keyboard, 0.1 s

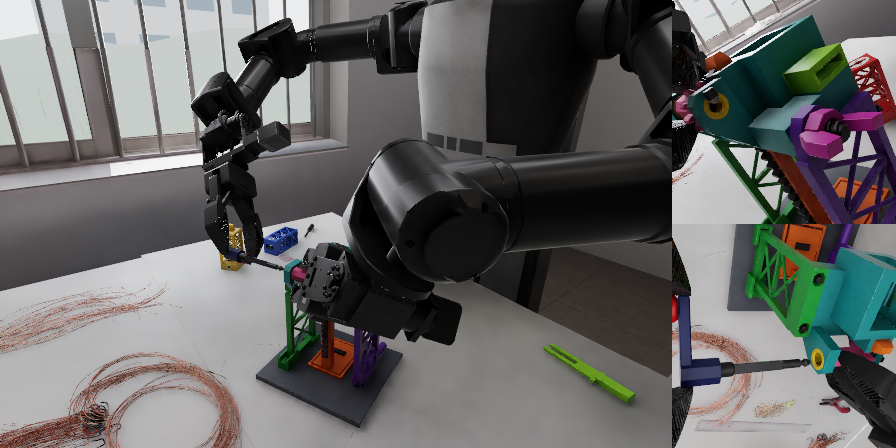R -162 301 595, 20 70 -69, -43 -57 -70, 67. L -48 286 504, -33 41 85, -31 80 -51, 18. Camera 479, 0 38 93, 100 -1 0

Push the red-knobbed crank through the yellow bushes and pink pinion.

R> d3 s1 x14 L> x15
